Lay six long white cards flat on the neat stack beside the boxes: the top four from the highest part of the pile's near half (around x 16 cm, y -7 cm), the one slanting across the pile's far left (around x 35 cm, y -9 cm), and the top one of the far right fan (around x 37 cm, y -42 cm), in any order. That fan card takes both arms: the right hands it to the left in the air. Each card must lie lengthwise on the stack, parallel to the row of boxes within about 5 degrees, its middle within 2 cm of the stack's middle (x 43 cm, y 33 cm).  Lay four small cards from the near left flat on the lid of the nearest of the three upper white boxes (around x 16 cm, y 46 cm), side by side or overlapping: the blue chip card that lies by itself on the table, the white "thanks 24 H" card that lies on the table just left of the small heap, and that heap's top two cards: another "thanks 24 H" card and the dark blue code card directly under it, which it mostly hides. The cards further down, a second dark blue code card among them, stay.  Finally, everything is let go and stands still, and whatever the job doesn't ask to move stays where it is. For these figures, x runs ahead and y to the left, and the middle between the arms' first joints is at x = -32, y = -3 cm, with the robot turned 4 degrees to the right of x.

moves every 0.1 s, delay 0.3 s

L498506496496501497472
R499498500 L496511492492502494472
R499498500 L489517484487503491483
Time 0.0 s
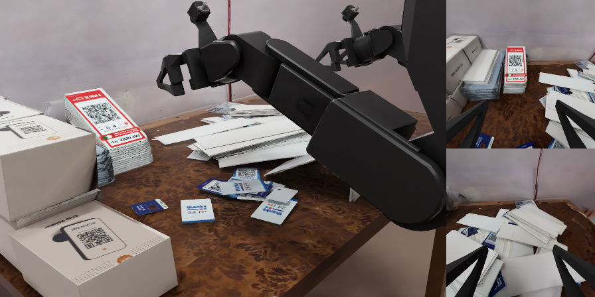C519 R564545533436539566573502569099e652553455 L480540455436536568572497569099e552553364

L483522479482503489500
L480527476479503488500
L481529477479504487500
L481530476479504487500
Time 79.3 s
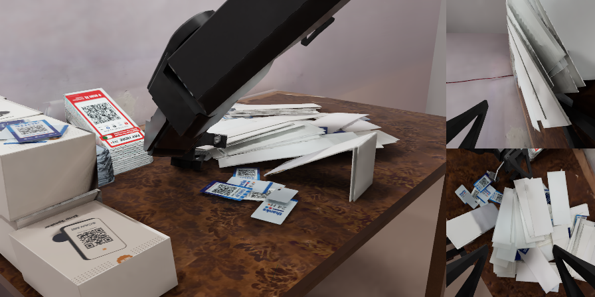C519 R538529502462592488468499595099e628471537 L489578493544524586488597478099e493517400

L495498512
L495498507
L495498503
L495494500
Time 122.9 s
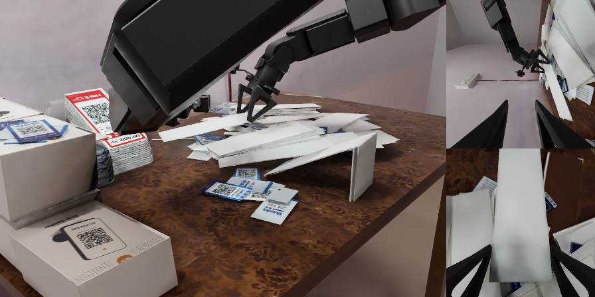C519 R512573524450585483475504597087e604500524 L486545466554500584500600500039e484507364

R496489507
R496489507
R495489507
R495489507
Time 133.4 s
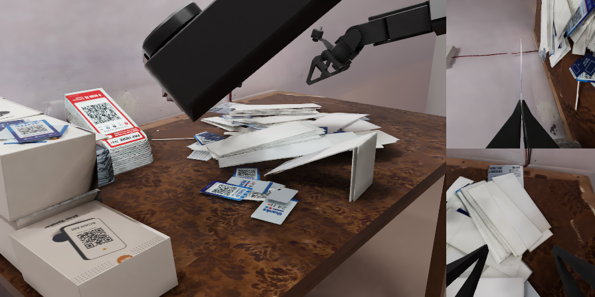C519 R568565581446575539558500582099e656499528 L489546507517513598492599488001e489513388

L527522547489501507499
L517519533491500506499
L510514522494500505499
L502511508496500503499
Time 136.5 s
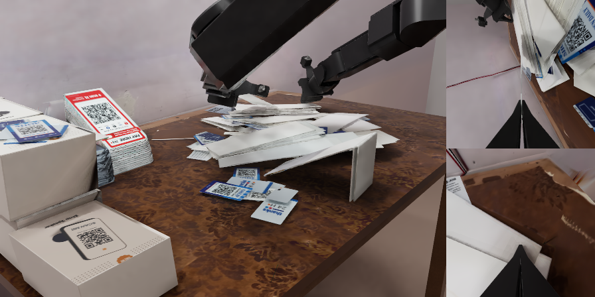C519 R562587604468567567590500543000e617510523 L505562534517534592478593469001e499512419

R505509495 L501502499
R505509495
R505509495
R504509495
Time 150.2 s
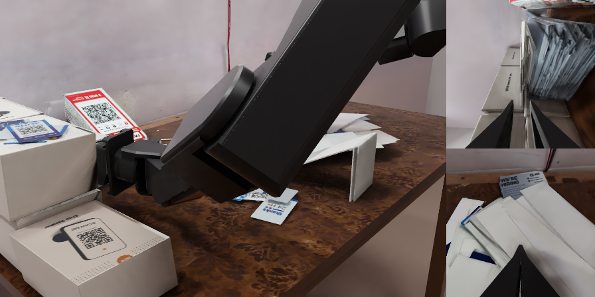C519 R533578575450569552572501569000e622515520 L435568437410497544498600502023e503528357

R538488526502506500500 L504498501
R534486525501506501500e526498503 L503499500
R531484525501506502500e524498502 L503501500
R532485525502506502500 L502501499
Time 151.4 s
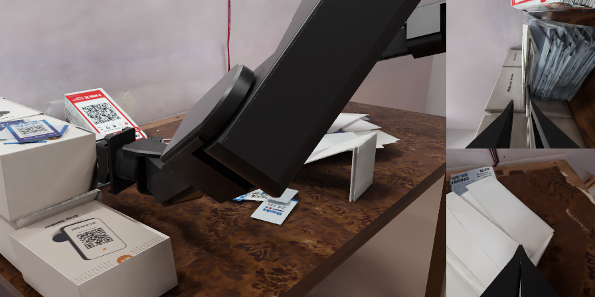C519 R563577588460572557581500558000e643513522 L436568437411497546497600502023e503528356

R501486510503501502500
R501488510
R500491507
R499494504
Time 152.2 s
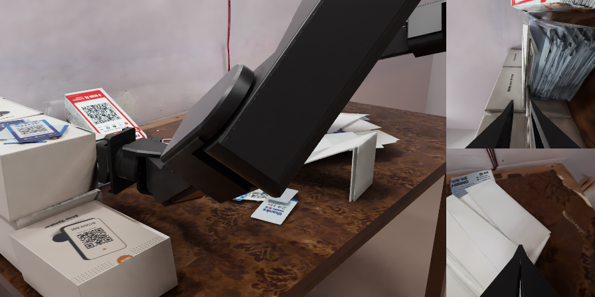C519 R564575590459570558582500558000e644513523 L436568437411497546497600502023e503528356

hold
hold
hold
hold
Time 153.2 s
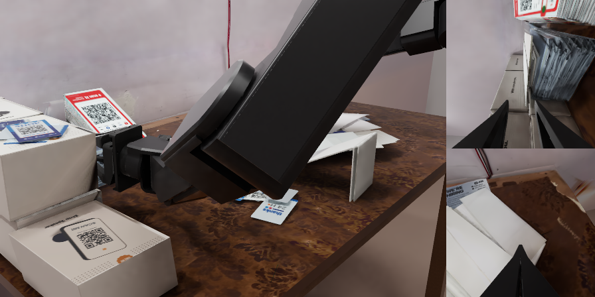C519 R561574598461567563585500552000e635511524 L442565438419497558497600501038e502525351

R511530503499506498500 L531464529502527500500
R515532491498503497500 L528463530502526500500
R510527486 L526469526501525500500
R510527484 L525474523501526500500
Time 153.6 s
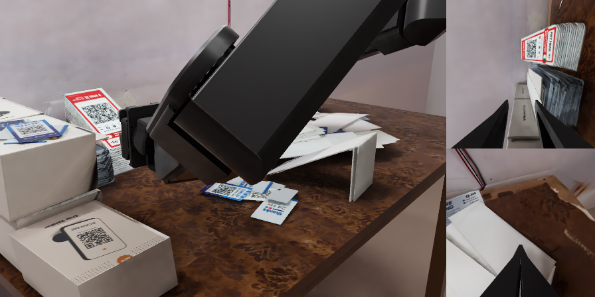C519 R557579605466566567589501545000e620510523 L457554448448499585499600501038e497516344

R507523486 L523481520501526500500
R505519487 L520485517501525501500
R503514490 L515493514500524501500
R501511492 L509501511499523500500
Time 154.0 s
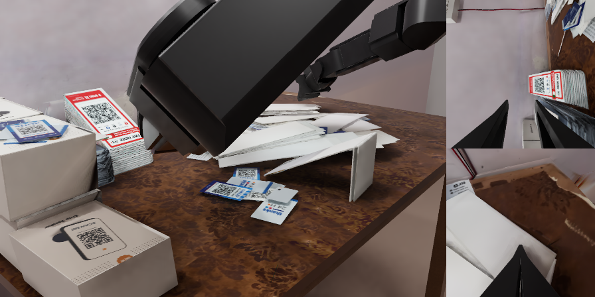C519 R560586602467567567590500544000e620512522 L472544459491498600499600502038e492510346

R501509494 L506506510498522500500
R501509494 L509507513499522500500
R502509494 L508506513500520499500e497509527
R502508494 L505505512500517499500
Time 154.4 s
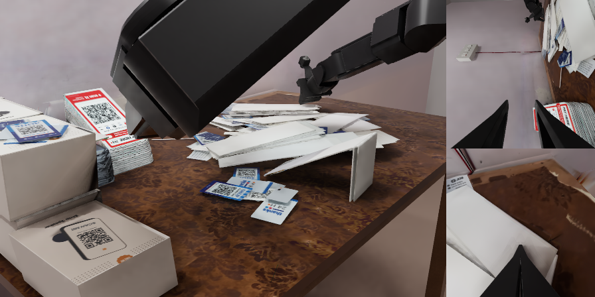C519 R560587601467566567590500545000e620513521 L482544462531500595499600501038e489509352

R502508495 L500503510500511499500
R502508495 L494499509500506500500
R502507495 L493500506
R502507495 L494501505
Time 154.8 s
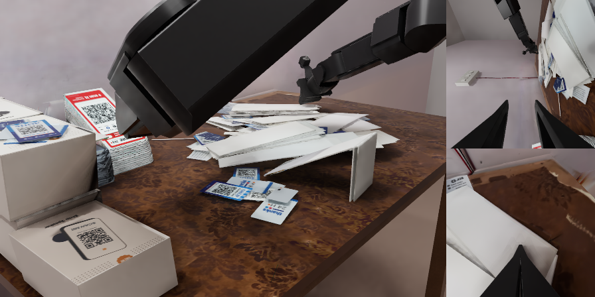C519 R561587601467566567590500545000e620513521 L487545464553500585500600500038e488510359

R501507495 L495500505
R502507496 L495500505
R502507496 L495500505
R502506496 L495499505
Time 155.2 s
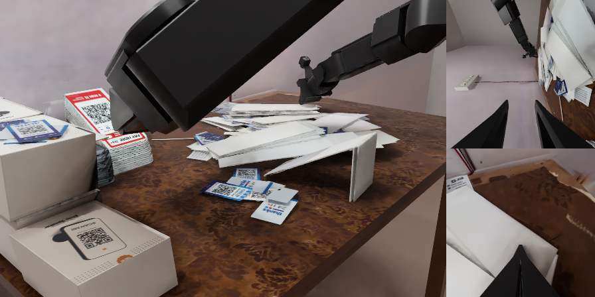C519 R561587601467566567590500545000e620513521 L487545464555501583499600500038e487510361

R502506496 L496499504
R502506497 L497499502
R502506497
R502506497
R502506497
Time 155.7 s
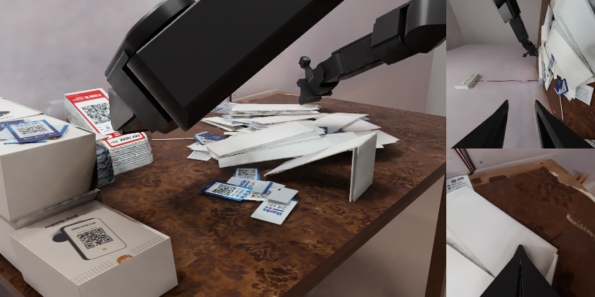C519 R561587601466566567590500544000e620513521 L486545466554500584500600500038e487511362

R502506497
R502506497
R502506497
R502506497
R506504500
R511502503
R518502506
R523502508
R529502511
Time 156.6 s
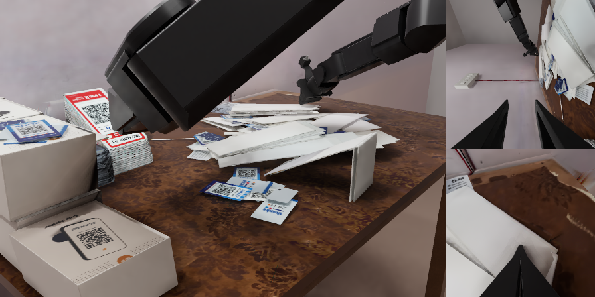C519 R561587601466566567589501545000e621513521 L485545466554500584500600500038e487511362

R533502513500503498500
R534502514501504498500
R531501512501503498500
R522501509
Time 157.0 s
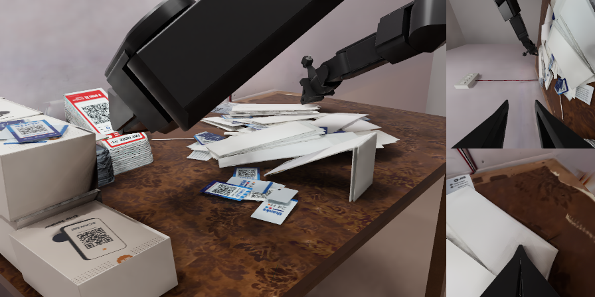C519 R564587602464566565588502547000e624513522 L485545466554500584500600500038e487511362

R516500507
R512491506
R512482506
R509472507
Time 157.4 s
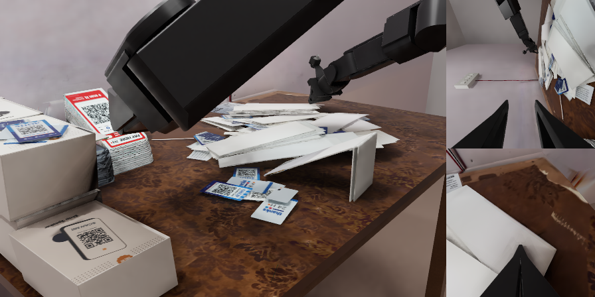C519 R569587604465567566589501546000e629513523 L485545466554500584500600500038e487511362

R502462509
R493455510505498502540
R489453510507496501540
R496464508512491495540
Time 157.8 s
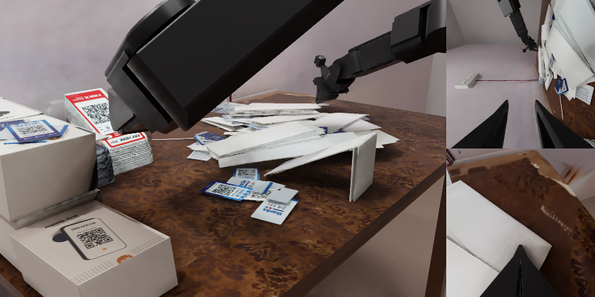C519 R575583603470570565590498543004e635512523 L485545466554500584500600500038e487511362

R503474507517486490540
R510482504519483485540
R512483503521482483540
R510479503522482484528e521491503
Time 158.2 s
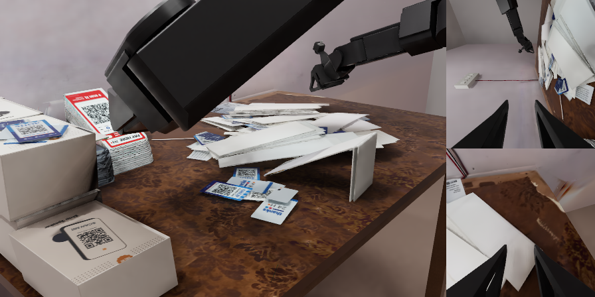C519 R575575604468564570585486552055e641510524 L485545466554500584500600500038e487511362

R509479502521482484514e520491502
R508481501520482484500
R509481502521481483500
R510480503521481483500
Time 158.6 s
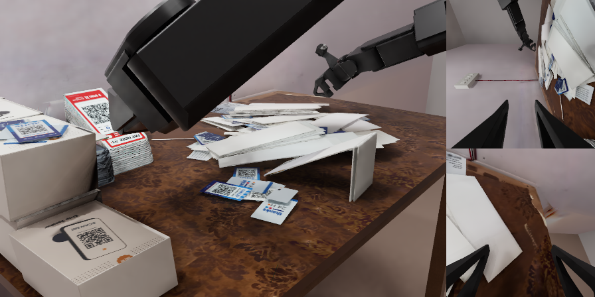C519 R581573603465553578562451561098e648508525 L485545466554500584500600500038e487511362

R511481503521482483500
R511482502521482483500
R510483501521482483500
R510484502519483485500
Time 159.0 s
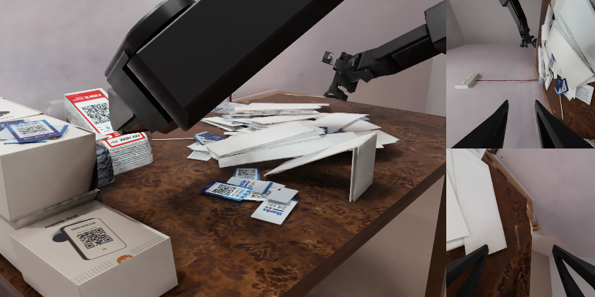C519 R586570602455539580525419553098e654504526 L485545466554500584500600500038e487511362

R509485503517485486500
R505494506515488488500
R502503509513490491500
R500506511510494493500
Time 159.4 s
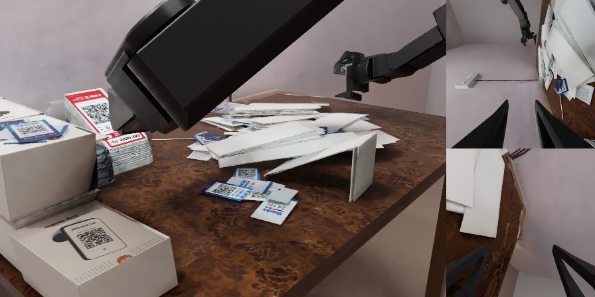C519 R589569600445532577497407536098e656502526 L485545466554500584500600500038e487511362

R495507507507495495500
R494499505505496498500
R498493507503499499500
R499490506
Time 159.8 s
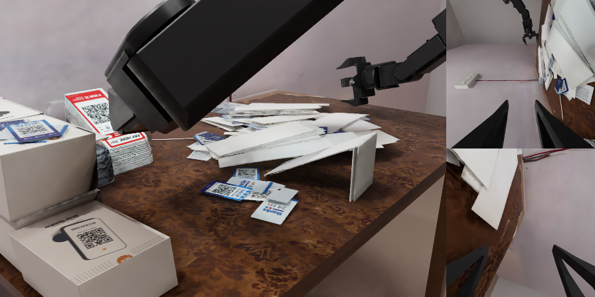C519 R590574600440529575484404524098e654504526 L485545466554500584500600500038e487511362

R496489506
R495489505
R496489506
R496490505
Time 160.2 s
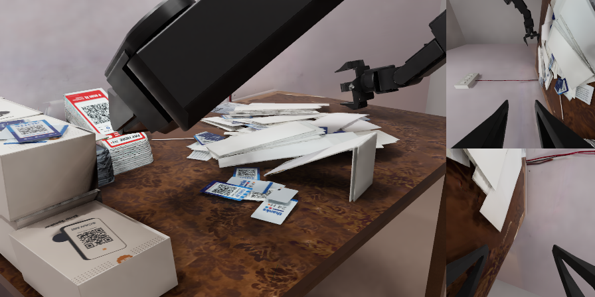C519 R590575600440529575483404523098e652505526 L485545466554500584500600500038e487511362

R497491505
R498491505
R499493504
R500497502
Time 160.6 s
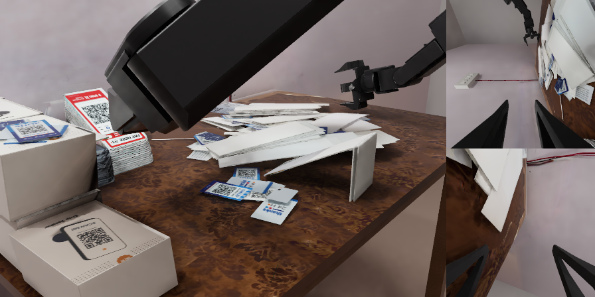C519 R590574601440529575482404522098e652505526 L485545466554500584500600500038e487511362

hold
hold
hold
R497502497
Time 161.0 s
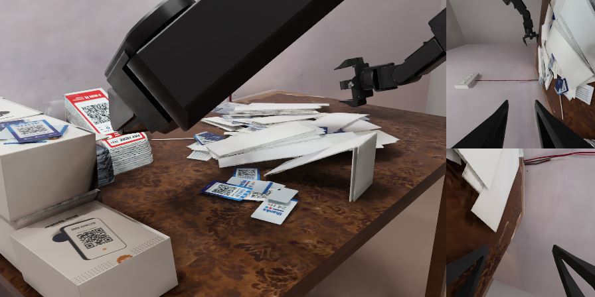C519 R590573602439527575482404521098e652504526 L485545466554500584500600500038e487511362

R494505494500499500500
R491509490500498500500
R490513488499497500500
R489515487
R492514489
R497511492
R500511493
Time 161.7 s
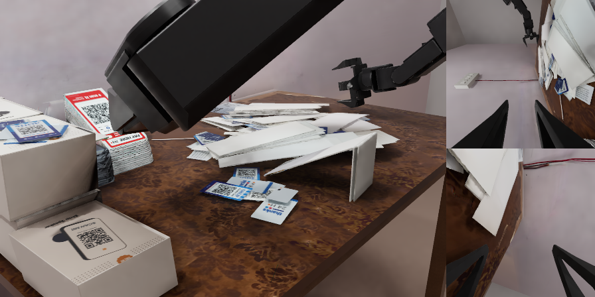C519 R586573599437526573483404520098e651505526 L485545466554500584500600500038e487511362

R497510496
R492510498
R487509501
R484507502
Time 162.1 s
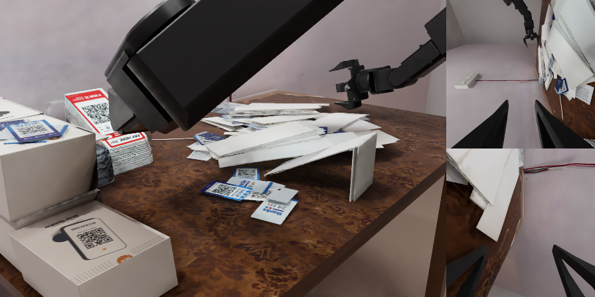C519 R585574599437526573483404520098e649507526 L485545466554500584500600500038e487511362

R483502505
R484500507
R487502506
R488502505
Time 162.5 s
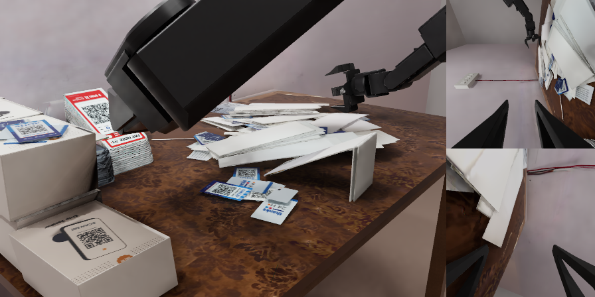C519 R580576600437528573482404521098e644508525 L485545466554500584500600500038e487511362

R492502503
R496501501
R498502500
R499501499
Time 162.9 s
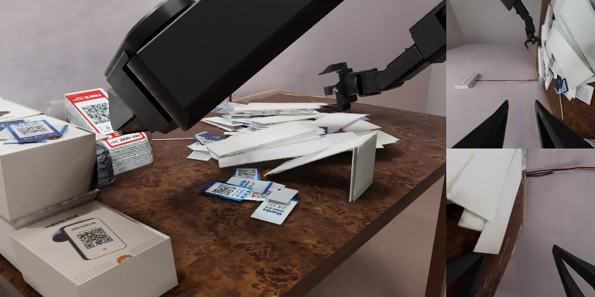C519 R577576602437528573481404520098e640509525 L485545466554500584500600500038e487511362

R499502499
R498502499
R498501499
R498501499
hold
R499501499
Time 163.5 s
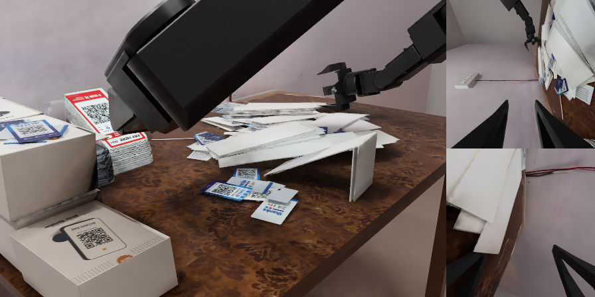C519 R577577602437528573481404520098e639509525 L485545466554500584500600500038e487511362

hold
hold
hold
hold
R500498500
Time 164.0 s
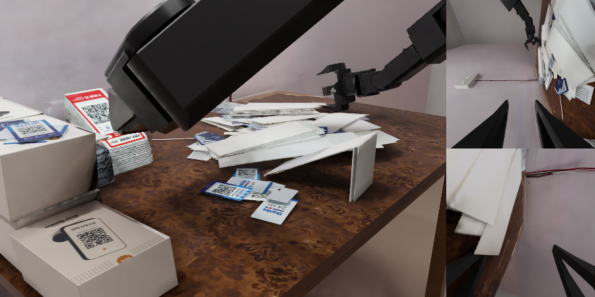C519 R576577602437528573482404521098e639509525 L485545466554500584500600500038e487511362

R499496500
R499493502
R499491504
R500492507
R504493511
R506494513
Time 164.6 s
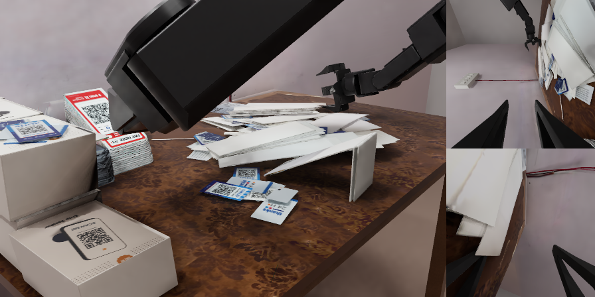C519 R576577601438529573482404522098e639509525 L485545466554500584500600500038e487511362

R506495513
R500495508
R499496505
R499496503
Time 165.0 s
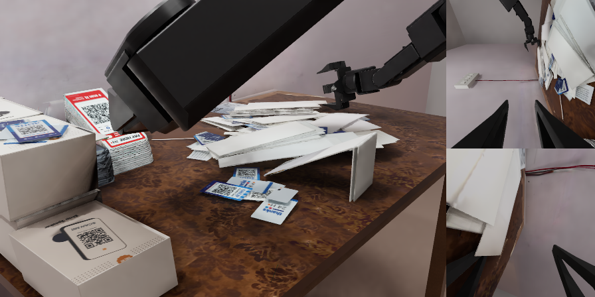C519 R578576604437529572481404521098e639508526 L485545466554500584500600500038e487511362

R500496504
R500496504
R500495504
R499496503
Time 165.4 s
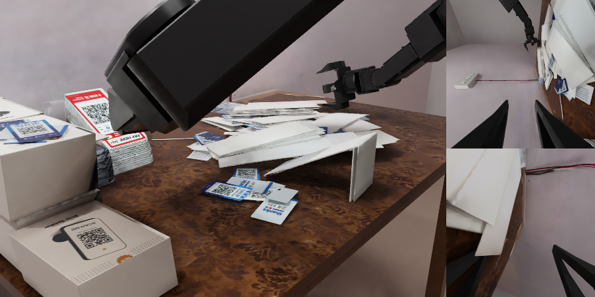C519 R577576605437529572481404521098e638508526 L485545466554500584500600500038e487511362

R499497501
hold
hold
hold
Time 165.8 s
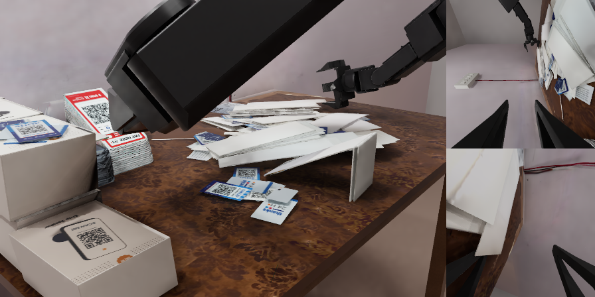C519 R577575605437528573481404521098e637508526 L485545466554500584500600500038e487511362

R501502500
R501504500
R501507500
R500509499
R502507501
R504506504
R506504507
